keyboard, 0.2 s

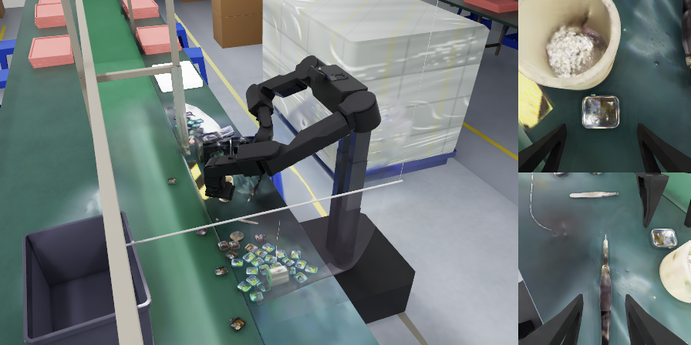R -15 1146 1653, -20 72 -66, -96 0 29, 41. L -155 1191 1557, 13 87 47, 96 0 -27, 71. Camera 1225, 0 56 83, 100 0 0

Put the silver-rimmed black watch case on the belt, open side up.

L> f1 w1
